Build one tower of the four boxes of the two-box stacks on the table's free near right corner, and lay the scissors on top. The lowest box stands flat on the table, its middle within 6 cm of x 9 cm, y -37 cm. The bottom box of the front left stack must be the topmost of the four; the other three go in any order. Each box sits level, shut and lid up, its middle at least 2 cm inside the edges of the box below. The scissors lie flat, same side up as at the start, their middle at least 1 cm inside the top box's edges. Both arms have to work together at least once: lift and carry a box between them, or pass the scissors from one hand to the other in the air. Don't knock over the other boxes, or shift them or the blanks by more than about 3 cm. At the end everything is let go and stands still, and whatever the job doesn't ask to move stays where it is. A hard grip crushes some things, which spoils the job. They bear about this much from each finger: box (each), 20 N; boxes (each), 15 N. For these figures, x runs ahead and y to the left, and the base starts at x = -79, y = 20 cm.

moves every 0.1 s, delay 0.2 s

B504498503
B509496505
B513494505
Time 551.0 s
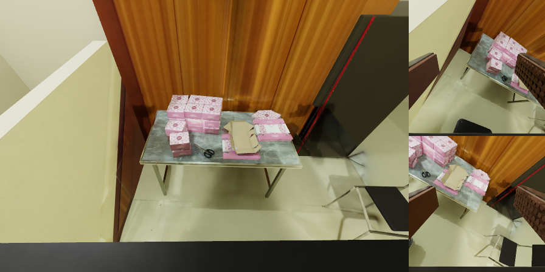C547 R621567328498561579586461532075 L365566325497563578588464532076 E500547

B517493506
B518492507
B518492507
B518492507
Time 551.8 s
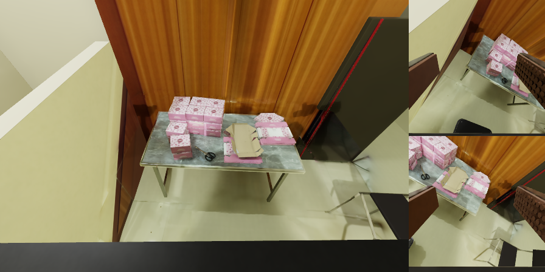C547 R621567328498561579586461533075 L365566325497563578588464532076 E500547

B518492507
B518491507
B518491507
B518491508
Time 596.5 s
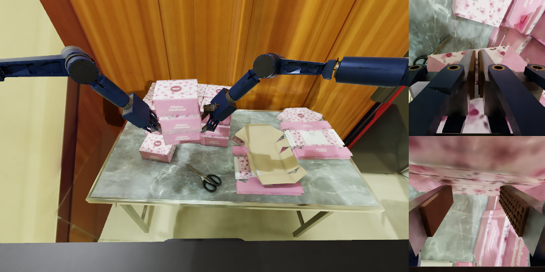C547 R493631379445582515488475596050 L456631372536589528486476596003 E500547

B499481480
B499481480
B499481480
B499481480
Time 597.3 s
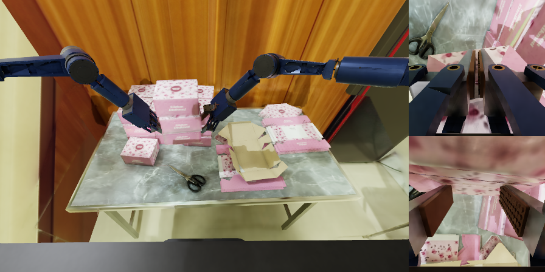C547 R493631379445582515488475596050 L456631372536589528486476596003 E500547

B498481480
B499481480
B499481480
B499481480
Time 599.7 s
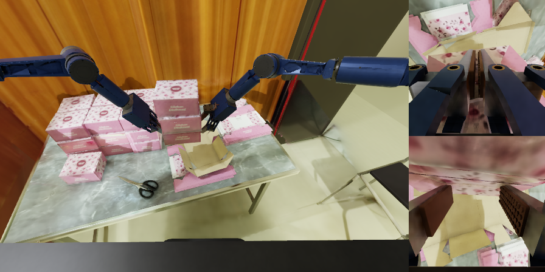C547 R493631379445582515488475596050 L456631372536589528486476596003 E500547

B498481480
B499480480
B499480480
B499480480
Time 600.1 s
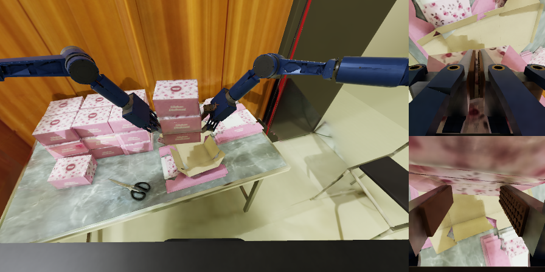C547 R493631379445582515488475596050 L456631372536589528486476596003 E500547

B499481480
B499481480
B499481480
B499481480
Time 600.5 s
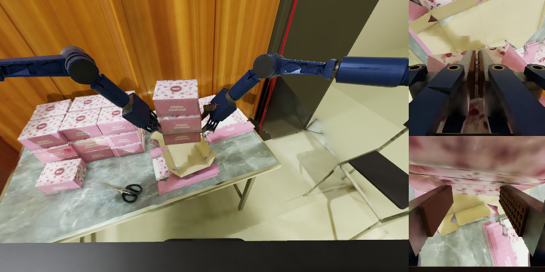C547 R493631379445582515488475596050 L456631372536589528486476596003 E500547

B499481480
B499481480
B499481480
B499481480
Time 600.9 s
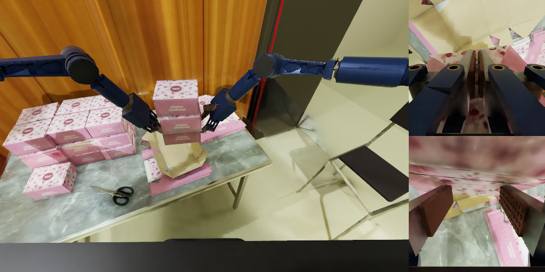C547 R493631379445582515488475596050 L456631372536589528486476596003 E500547

B499481480
B499481480
B499481480
B499481480
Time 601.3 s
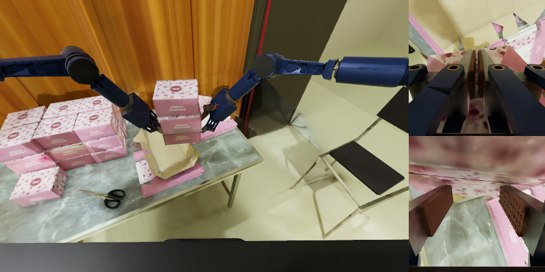C547 R493631379445582515488475596050 L456631372536589528486476596003 E500547

B499481480
B499480480
B499480480
B499480480
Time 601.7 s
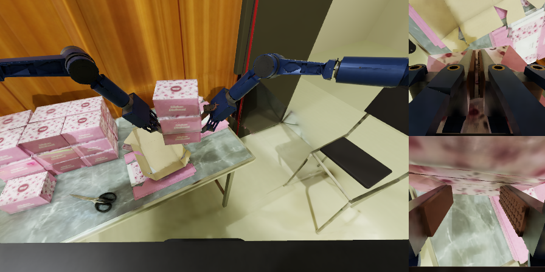C547 R493631379445582515488475596050 L456631372536589528486476596003 E500547

B499481480
B499486486
B499491491
hold
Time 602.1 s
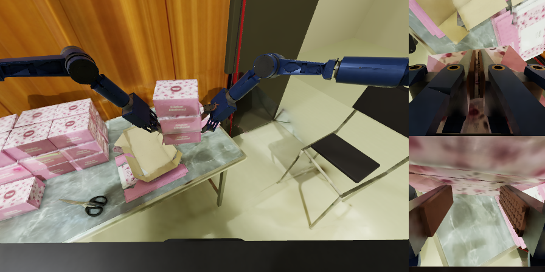C547 R493631379445582515488475596050 L456631372536589528486476596003 E500547

hold
hold
hold
hold
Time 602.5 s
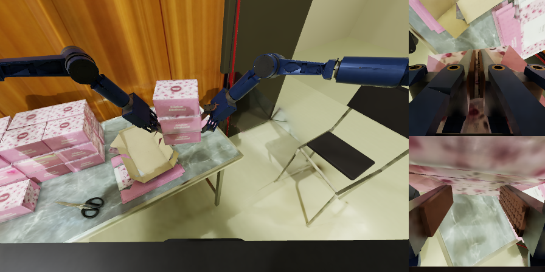C547 R493631379445582515488475596050 L456631372536589528486476596003 E500547

R504504501 L505504502
R508508503 L509508504
R509509504 L511508504
R509508504 L511508504
R509508504 L511509504
R509509504 L511509504
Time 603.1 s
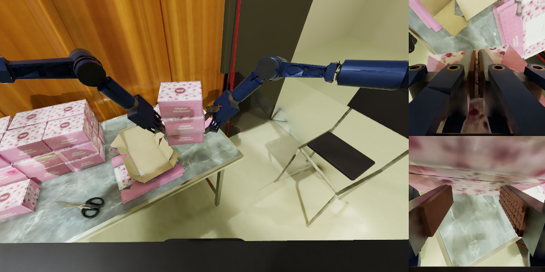C547 R497635381445582515488475596050 L460635374536589528486476596003 E500547

R505505502 L507505502
R505505502 L507505502
R508508503 L509507504
R509509503 L511508504
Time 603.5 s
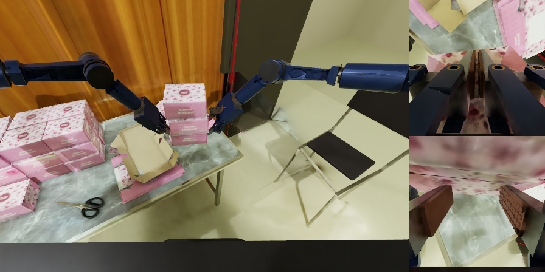C547 R500637382445582515488475596050 L463637376536589528486476596003 E500547

R510508504 L511508504
R510509504 L511509504
R509509504 L511508504
R509509504 L511509504
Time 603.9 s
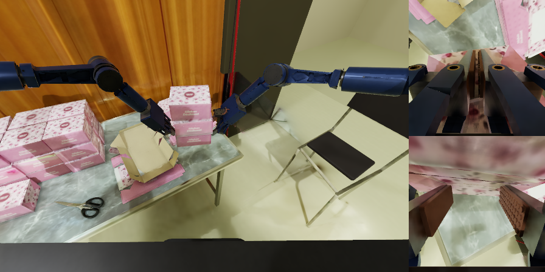C547 R505642384445582515488475596050 L468641378536589528486476596003 E500547

R509509504 L511509504
R509509504 L511509504
R509509503 L511509504
R509509503 L511508504
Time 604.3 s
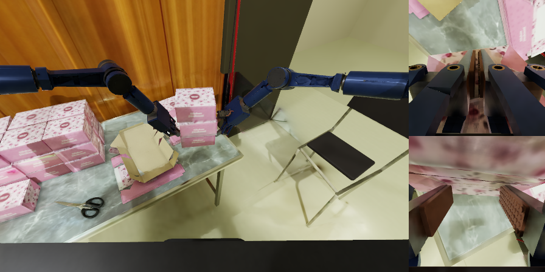C547 R509645386445582515488475596050 L471644380536589528486476596003 E500547

R509509504 L511508504
R504505502 L506505502
R504506501 L506506502
R507508503 L509509504
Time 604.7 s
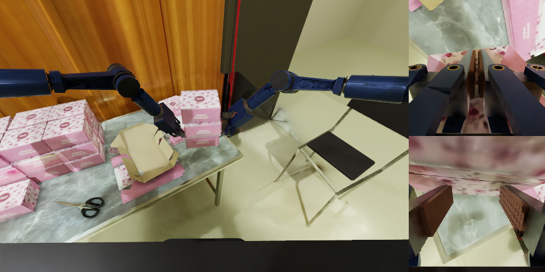C547 R512648388445582515488475596050 L475647381536589528486476596003 E500547

R508510503 L510510503
R508510503 L510509503
R508510503 L510510503
R508510503 L510510504
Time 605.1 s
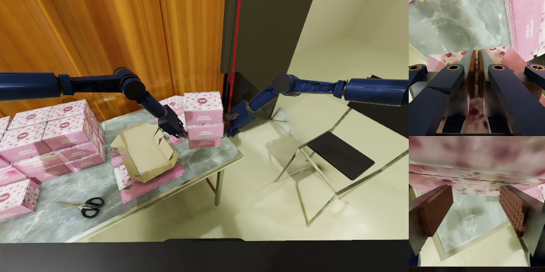C547 R516652389445582515488475596050 L478651383536589528486476596003 E500547

R506511503 L509511503
R505512502 L507512502
R505513501 L507512502
R505513501 L507512502
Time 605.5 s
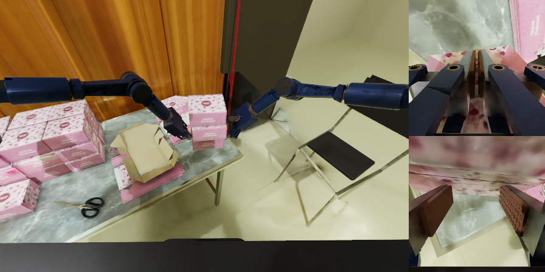C547 R519657391445582515488475596050 L482657385536589528486476596003 E500547

R505512502 L507513502
R504512501 L507512502
R502513500 L505513501
R501514500 L503514500
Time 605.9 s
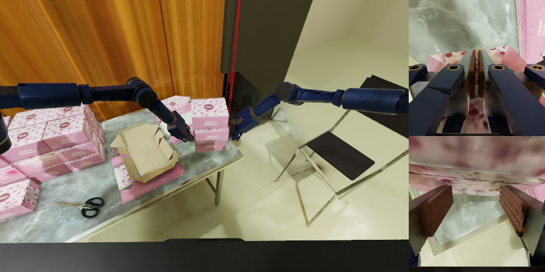C547 R521662392445582515488475596050 L484661386536589528486476596003 E500547

R500514499 L502514500
R500514499 L502514500
R500514499 L502514500
R500515499 L502514500
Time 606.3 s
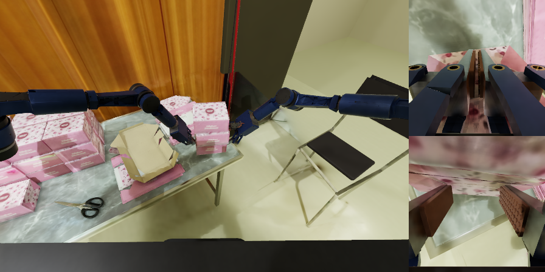C547 R522668393445582515488475596050 L485668387536589528486476596003 E500547

R499514499 L501514500
R499514499 L501514499
R499514499 L501514499
R498512498 L501512499
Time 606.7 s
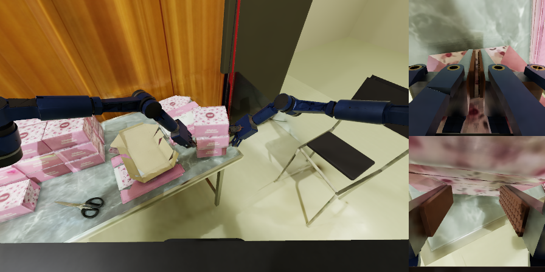C547 R522673393445582515488474596050 L485673387536589528486475596003 E500547

R498510498 L501510500
R499510499 L501510500
R503506499 L497506499
R507502500 L494501498
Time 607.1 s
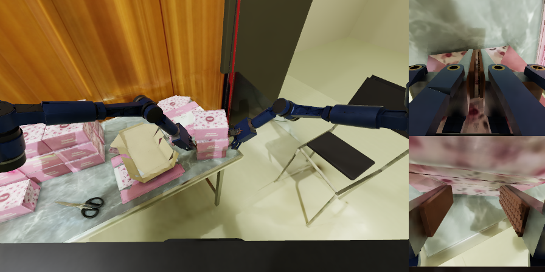C547 R523678393445582515488474596050 L485678387536589528486475596003 E500547

R510499501 L491499499
R512498501 L489498499
R512490500500500500460 L490490497500500501538
R511482498500500500460 L492482496500501501538
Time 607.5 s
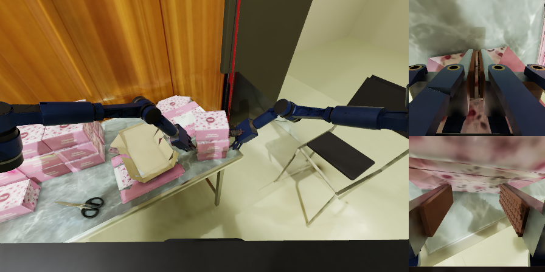C547 R526677392444582514487475596044 L483676385537589528486476596009 E500547

R516469498501500499469 L491468494500504501525
R519459497501500499488 L487458492500505502507
R515455494 L490455495500505503500
R509454491 L494454497499506503500
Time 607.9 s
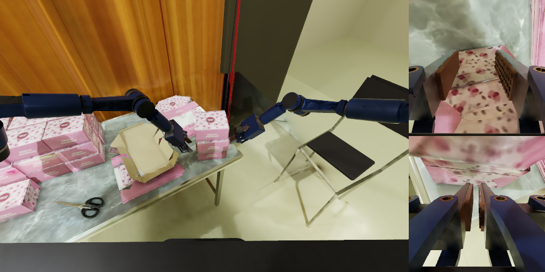C547 R532663390445582514487475596004 L479662382536590525492476597040 E500547

R505456483 L498456496499506503500
R503459476 L499460494499505503500
R502462472 L500461491499506502500
R501463471 L500463489500506502500
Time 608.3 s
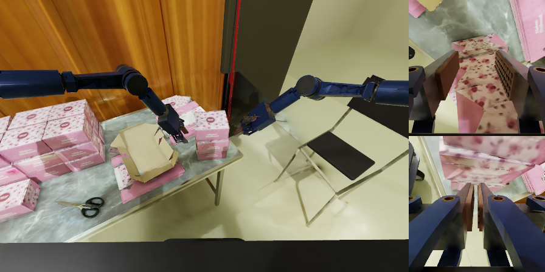C547 R533645381445582514487475596004 L477644379533592519502479598040 E500547

R501464469 L500463487500505503500
R501463470 L500464485499506503500
R501468474 L501469487499505502500
R501473478 L501473489500504502500
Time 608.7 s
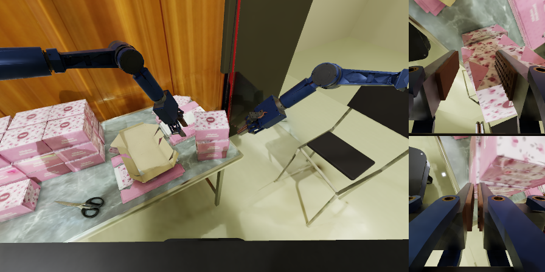C547 R533631369445582514487475596004 L477630373531594516511480597040 E500547

R501486489 L500485494500503501500
R501497499 L500497499
hold
hold
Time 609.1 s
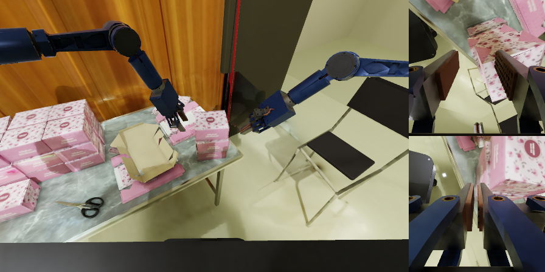C547 R533624363444582514487474596004 L478623370531594514516480597040 E500547

hold
B501504505
B502509510
B502514513
B502517515
B502519516
B502519516
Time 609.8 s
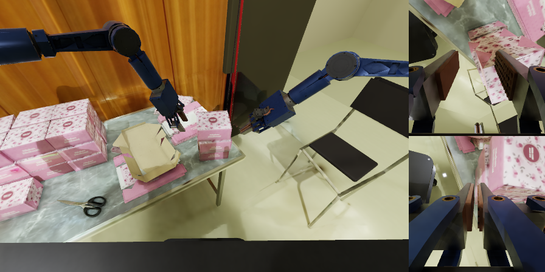C547 R533624363444582514487474596004 L478623370531594514516480597040 E500547

B502520516
B502520516
B502520516
B502519516
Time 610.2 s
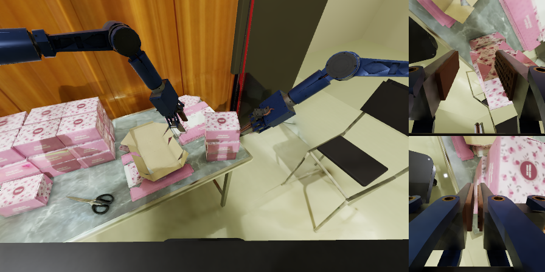C547 R533624363444582514487474596004 L478623370531594514516480597040 E500547

B502519516
B502519516
B502519517
B502520517
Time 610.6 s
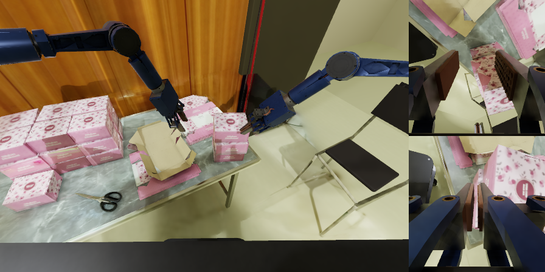C547 R533624363444582514487474596004 L478623370531594514516480597040 E500547

B502520517
B502520516
B502519516
B502519516
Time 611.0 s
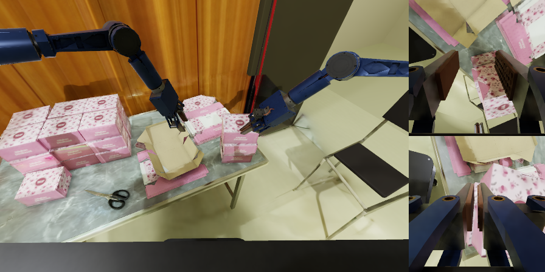C547 R533624363444582514487474596004 L478623370531594514516480597040 E500547

B502519516
B502519516
B502519517
B502520516
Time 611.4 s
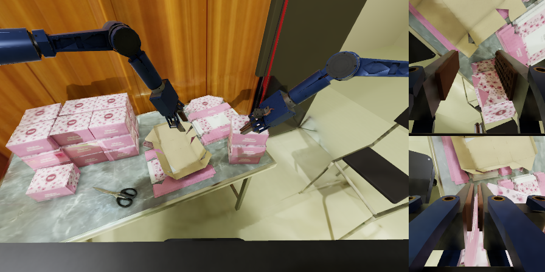C547 R533624363444582514487474596004 L478623370531594514516480597040 E500547

B503520517
B503520516
B503519517
B502519517
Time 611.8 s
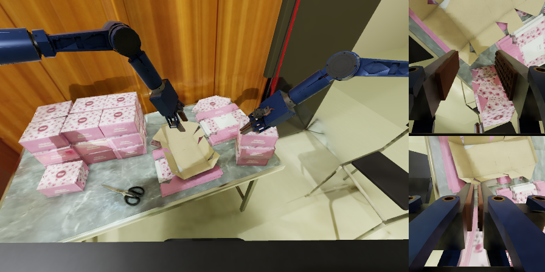C547 R533624363444582514487474596004 L478623370531594514516480597040 E500547

B502519516
B502519517
B502520516
B502520516
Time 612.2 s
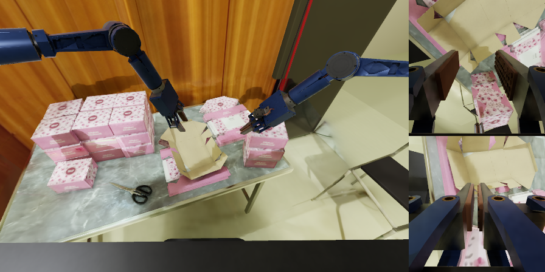C547 R533624363444582514487474596004 L478623370531594514516480597040 E500547

B502520516
B502519517
B502519517
B502519517
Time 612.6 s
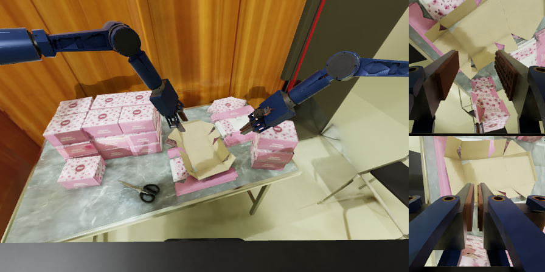C547 R533624363444582514487474596004 L478623370531594514516480597040 E500547

B503519517
B503519516
B503519516
B502519516
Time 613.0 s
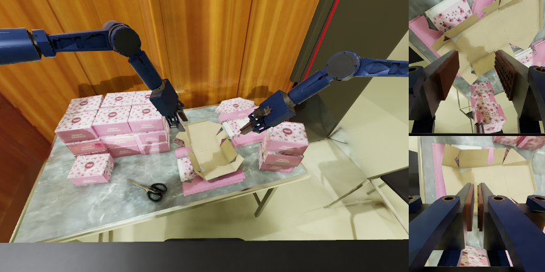C547 R533624363444582514487474596004 L478623370531594514516480597040 E500547

B502519516
B502520516
B502520516
B503520517
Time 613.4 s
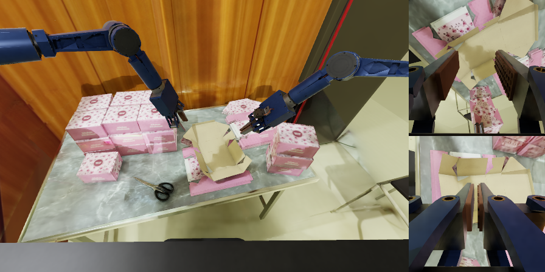C547 R533624363444582514487474596004 L478623370531594514516480597040 E500547

B503519517
B503519517
B502519516
B502519516
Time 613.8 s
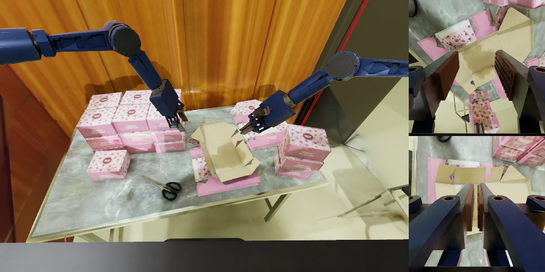C547 R533624363444582514487474596004 L478623370531594514516480597040 E500547

B502519516
B502519516
B503519516
B503520516
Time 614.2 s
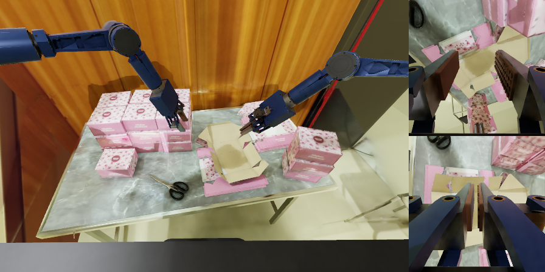C547 R533624363444582514487474596004 L478623370531594514516480597040 E500547

B503520516
B502520516
B502519517
B502519517
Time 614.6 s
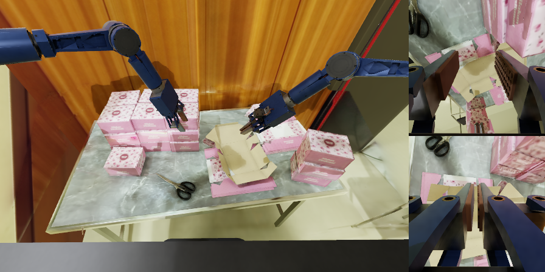C547 R533624363444582514487474596004 L478623370531594514516480597040 E500547

B502519517
B503519516
B503519516
B503519516
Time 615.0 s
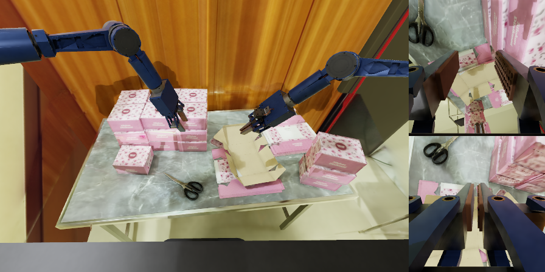C547 R533624363444582514487474596004 L478623370531594514516480597040 E500547

B503519516
B502519516
B502519516
B502519517
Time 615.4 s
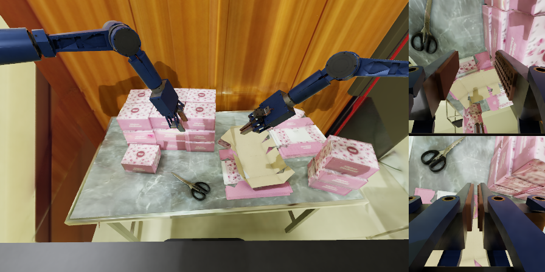C547 R533624363444582514487474596004 L478623370531594514516480597040 E500547

B503520517
B503520517
B503520516
B503519516
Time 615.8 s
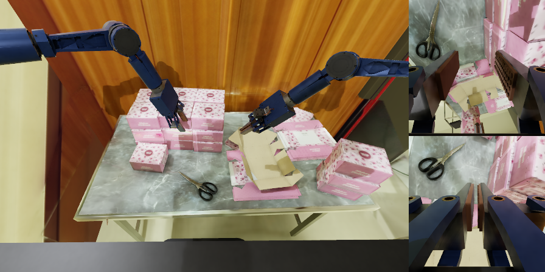C547 R533624363444582514487474596004 L478623370531594514516480597040 E500547

B502519516
B502519516
B502519516
B503519516
